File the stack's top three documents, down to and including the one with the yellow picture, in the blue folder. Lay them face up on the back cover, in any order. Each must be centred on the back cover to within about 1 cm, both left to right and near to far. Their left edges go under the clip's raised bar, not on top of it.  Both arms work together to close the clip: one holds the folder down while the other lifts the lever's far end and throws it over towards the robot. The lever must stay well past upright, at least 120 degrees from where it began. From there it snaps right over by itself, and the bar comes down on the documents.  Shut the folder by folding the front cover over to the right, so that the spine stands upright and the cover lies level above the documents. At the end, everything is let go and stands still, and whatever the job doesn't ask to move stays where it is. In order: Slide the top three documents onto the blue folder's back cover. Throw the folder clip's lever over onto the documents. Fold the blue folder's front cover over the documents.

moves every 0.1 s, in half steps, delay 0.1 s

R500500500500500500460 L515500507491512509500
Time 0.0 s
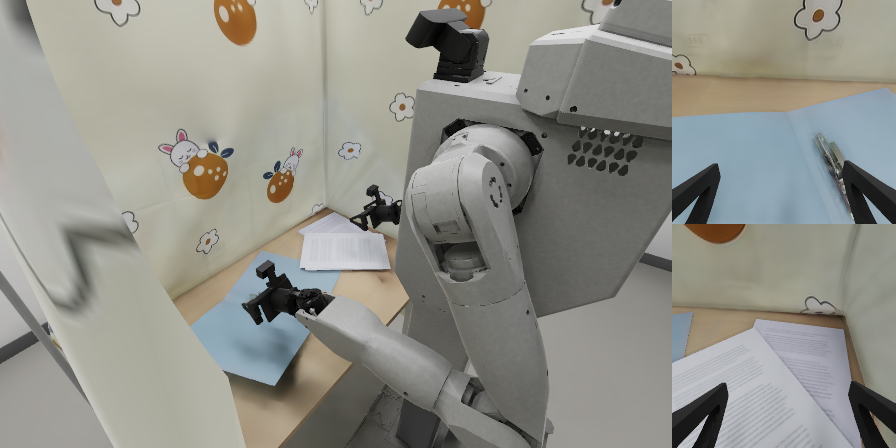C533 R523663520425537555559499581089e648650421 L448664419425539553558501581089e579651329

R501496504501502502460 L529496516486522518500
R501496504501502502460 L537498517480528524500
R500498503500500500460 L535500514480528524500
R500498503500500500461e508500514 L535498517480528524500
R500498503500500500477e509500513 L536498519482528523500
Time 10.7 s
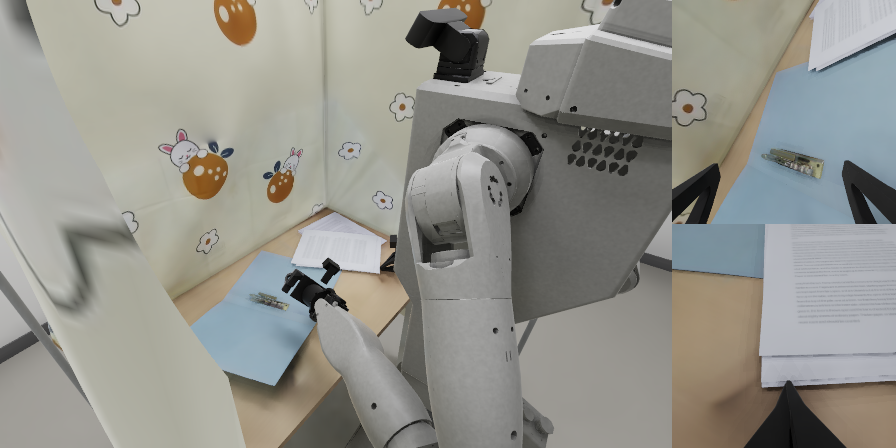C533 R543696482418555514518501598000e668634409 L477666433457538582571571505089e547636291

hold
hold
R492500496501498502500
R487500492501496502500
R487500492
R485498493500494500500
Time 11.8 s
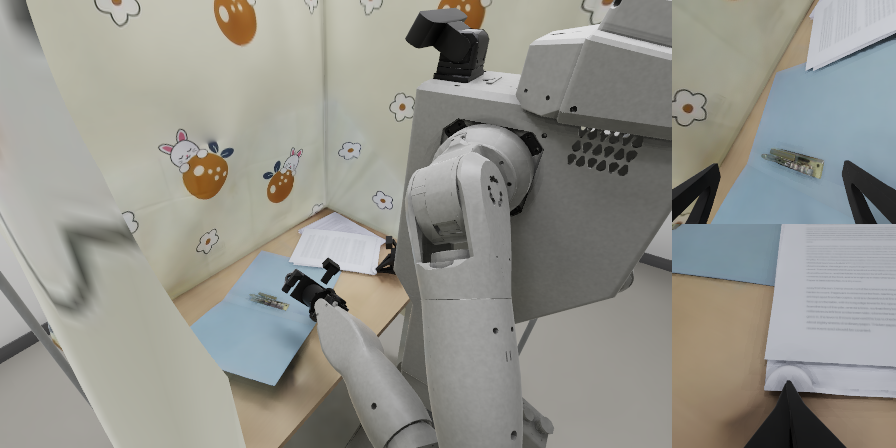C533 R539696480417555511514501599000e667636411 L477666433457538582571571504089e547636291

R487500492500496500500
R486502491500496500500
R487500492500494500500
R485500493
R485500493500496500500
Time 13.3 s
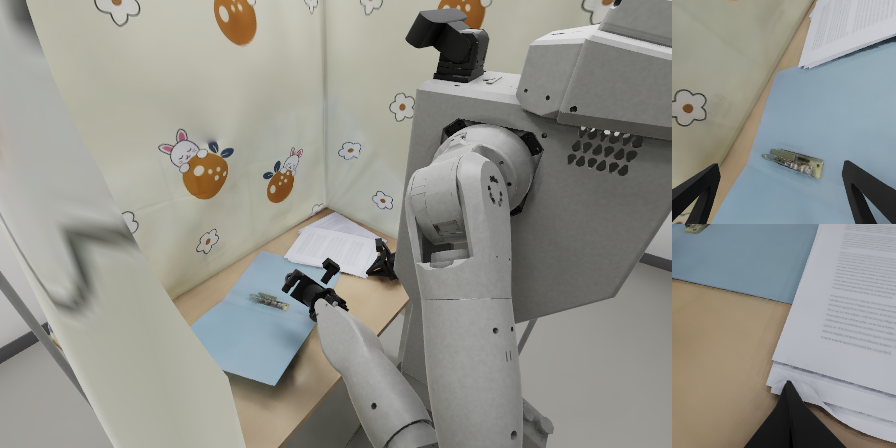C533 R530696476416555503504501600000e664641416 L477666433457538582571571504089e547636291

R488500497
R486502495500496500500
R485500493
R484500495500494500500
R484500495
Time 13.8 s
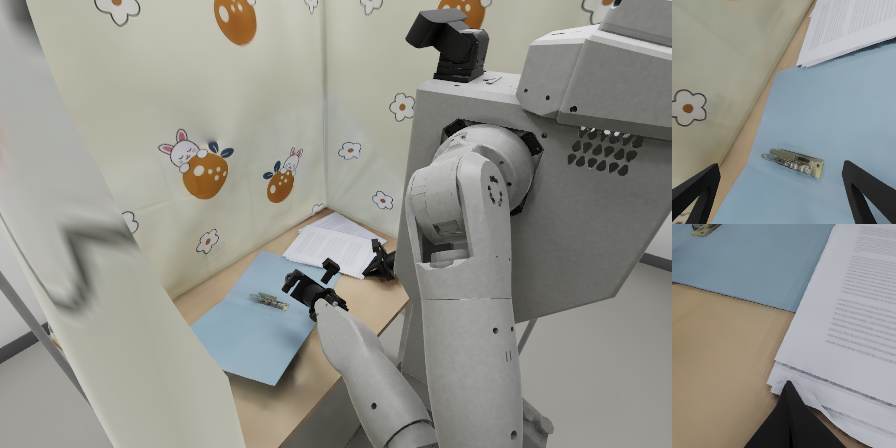C533 R527696475416555500501501600000e662642418 L477666433457538582571571504089e547636291

R486500495500496500500
R486500495500496500500
R485502493500494500500
R486502495
R492500499
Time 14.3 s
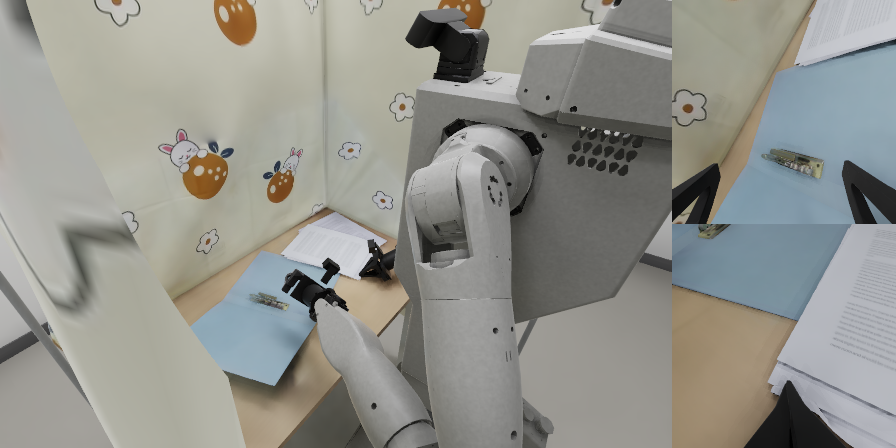C533 R523696474416555497497501600000e661644421 L477666433457538582571571504089e547636291

hold
hold
hold
hold
hold
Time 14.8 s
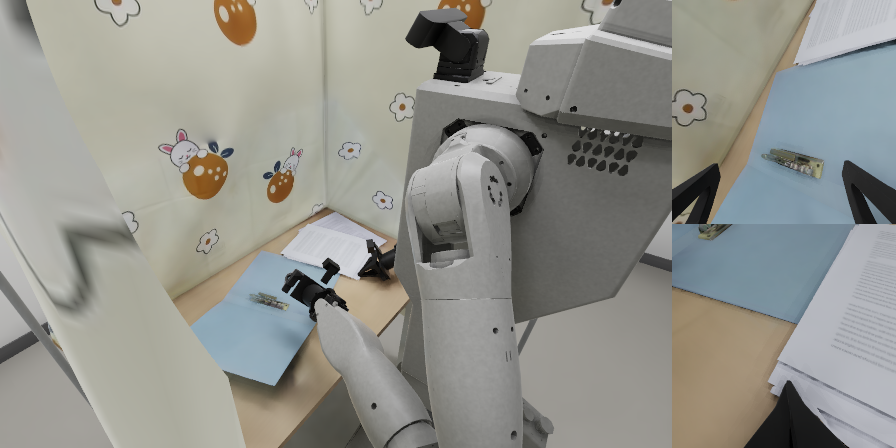C533 R523696474416555497497501600000e660645421 L477666433457538582571571504089e547636291

hold
hold
hold
R502494499
R502488499
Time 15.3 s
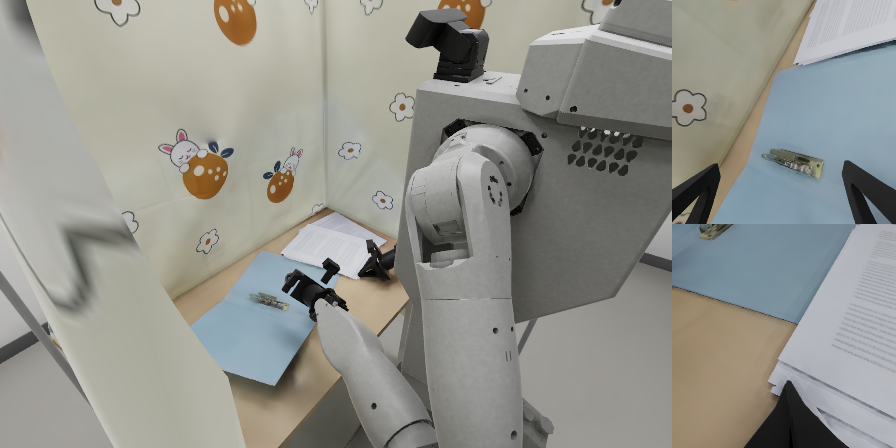C533 R523696474416555497497501600000e660645421 L477666433457538582571571504089e547636291

R503488500
R500488503
R498488507
R494494509
R490500510
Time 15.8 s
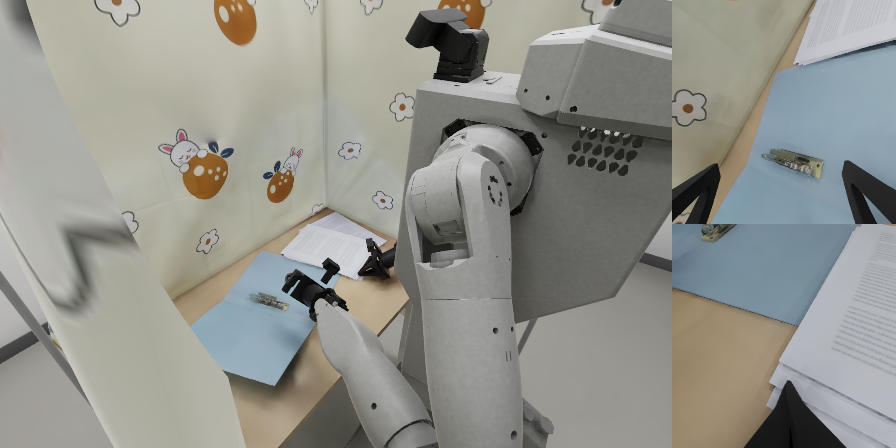C533 R523695474417555496496502600000e660645422 L477666433457538582571571504089e547636291

R491504509
R496506505
R501510502
R501508502
R501508502
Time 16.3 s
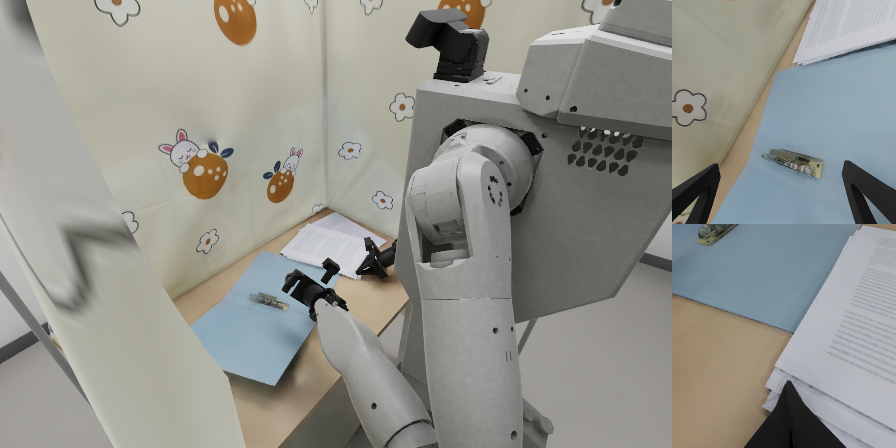C533 R521695475416554496496501600000e659646423 L477666433457538582571571504089e547636291

R503510500
R500500500
R500500500
hold
hold
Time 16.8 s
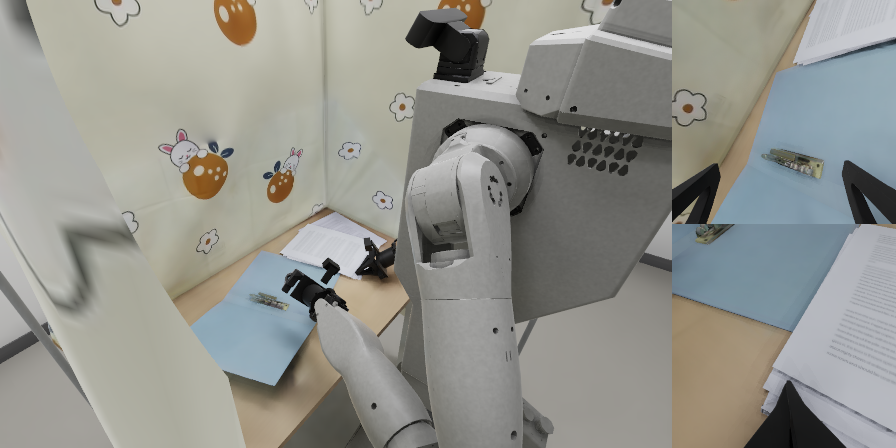C533 R521696475416555496496501600000e659646423 L477666433457538582571571504089e547636291

R504500502
R508500501
R511500502
R514500502
R516502501
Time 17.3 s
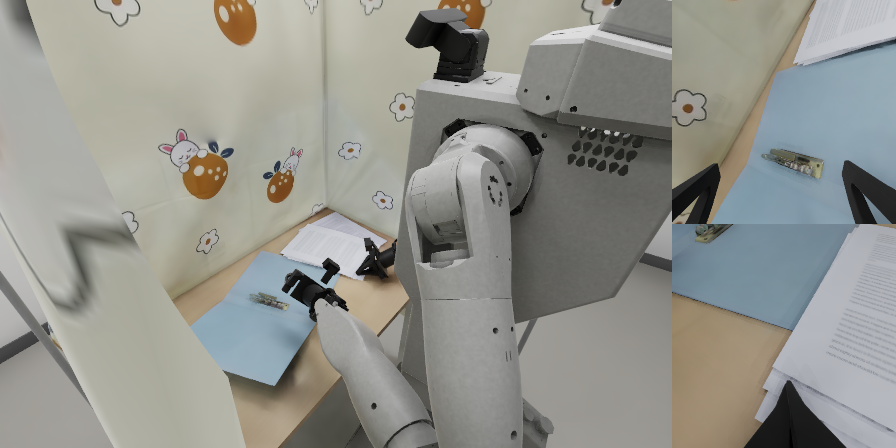C533 R521696475416555496496501600000e659646423 L477666433457538582571571504089e547636291

R518502501
R513500501
R507500500
hold
hold
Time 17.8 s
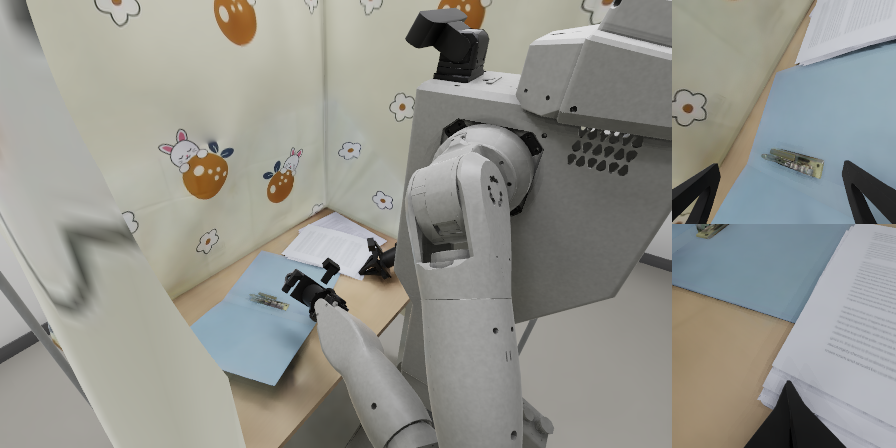C533 R524696476416555497496501600000e661645422 L477666433457538582571571504089e547636291

hold
R503502500
R503504500
R503504500
R500504500
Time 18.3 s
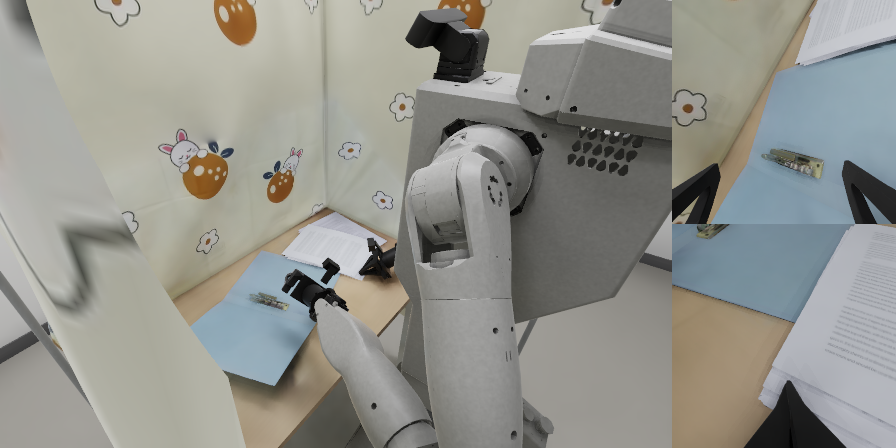C533 R524696475416555496496501600000e661645422 L477666433457538582571571504089e547636291

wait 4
R502502499
R503504500
R509504499
R512502496
R516502495
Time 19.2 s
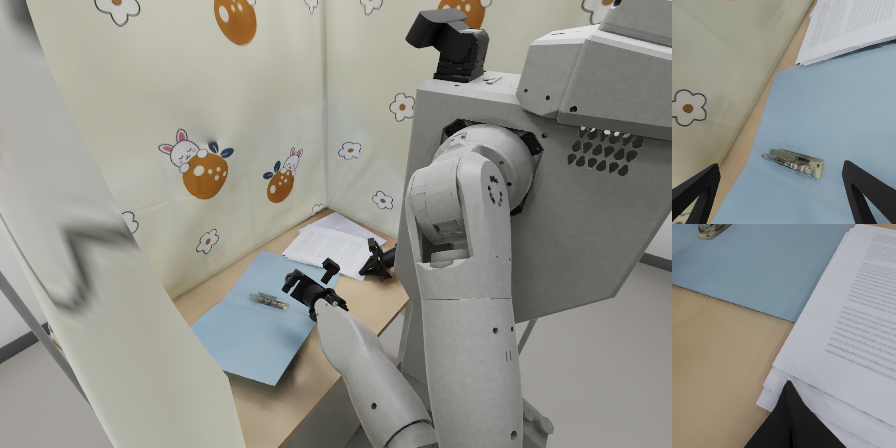C533 R524696475416554496496501600000e661644422 L477666433457538582571571504089e547636291

R516502495
R510502497
R506502501
R501500502
hold
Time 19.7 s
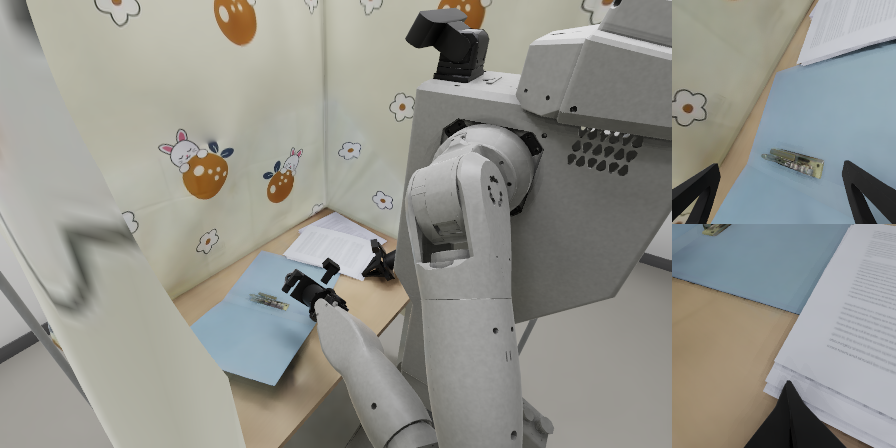C533 R526696474416554496496501600000e663643421 L477666433457538582571571504089e547636291

hold
hold
R501474504501500502514
R501448504501498502512
R488452531500510500522 L518502511493510508500
R474468553500520500513 L537504520488520514500
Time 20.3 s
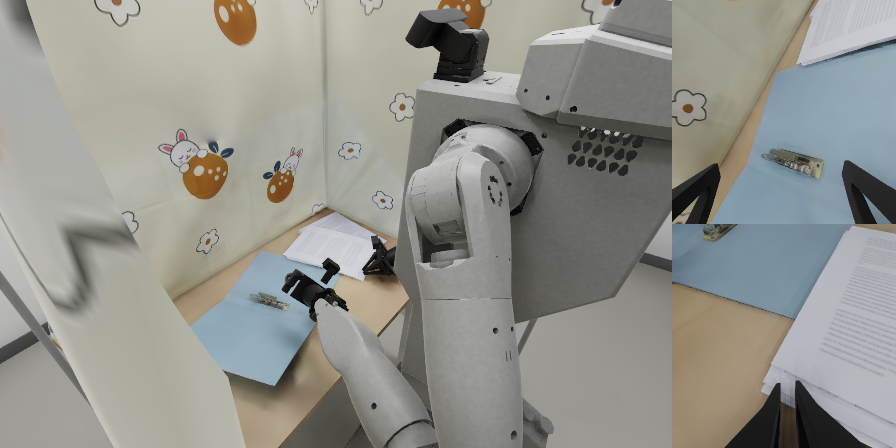C533 R527692476416555497497501600013e663643421 L477666434457538582570571504089e546635291

R475484550500518500507 L533502518489520513500
R467482549500518503513 L523502515491518514500
R466488559498522501513 L526502518489518515500
R467490566500524500507 L530502520489520515500
R462486563500522503513 L533502521491520514500
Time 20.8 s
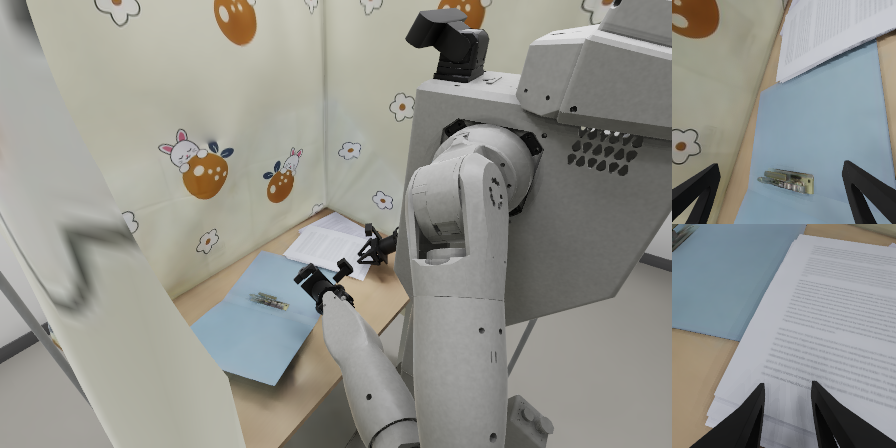C533 R522689489418556511514501599034e654647420 L486668439467541585560578485089e539634290

R462488567500524503513 L531502519490520517500
R467490566498524501507 L529502519491520514500
R462488563498522501513e443524517 L531502519491520514500
R460486564498522501513e445524523 L530502520489520515500
R465488565500522500507 L530500520489520515500
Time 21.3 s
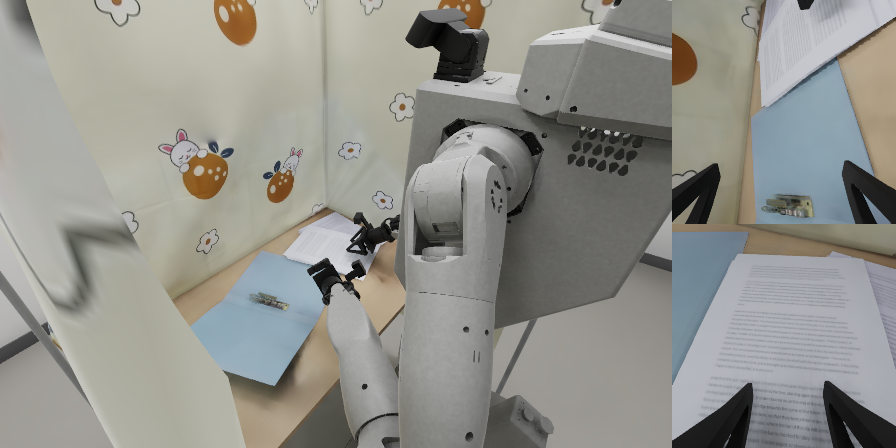C533 R515687505422557527534501594055e640653420 L495669444477546586546583468089e531634291

R465488565500524500513 L531498522490522517500
R464492566498526501512 L533500525490522517500
R465494550500520503507e452514523 L528500522492518513500
R474510526500510503500e486510532 L534504530491520514500
R488532511 L549512536489524518500
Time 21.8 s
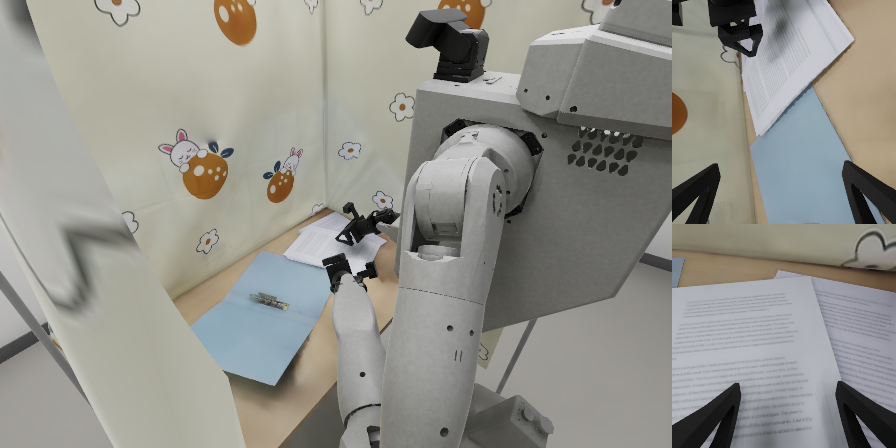C533 R507686520429556542551501586070e626657424 L505671449486552585528584453089e525636295

R503534508 L532506531494516512500
R501516502 L528508534496510508500
Re516500518 L538520539494510509500
R496494498e519500523 L548526549494514512500
R498496501 L537512537498508504500
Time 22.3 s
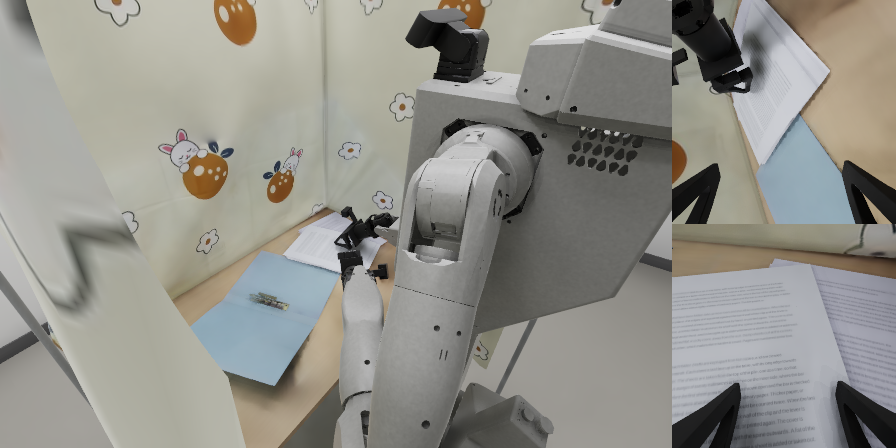C533 R507692521430558541551502586070e627658428 L516675456492557582512582444089e523641303

R500496503 L524514532498504504500
R497496500 L525520531496504505500
R498498497 L525524531496504505500
Re516500518 L524520527498504504500
Re517500520 L515508517
